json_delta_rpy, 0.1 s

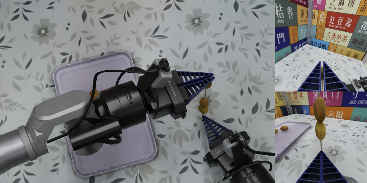R 347 -150 50, 85 49 -20, 50 -87 0, 2. L 394 -130 267, 33 -94 -6, -93 -33 17, 7. Camera 134 28 1151, 26 -1 -97, -3 -100 0

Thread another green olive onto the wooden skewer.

{"right": {"position": {"x": -0.1, "y": 0.4, "z": 0.2}, "grip": 0.00}, "left": {"grip": 0.06}}
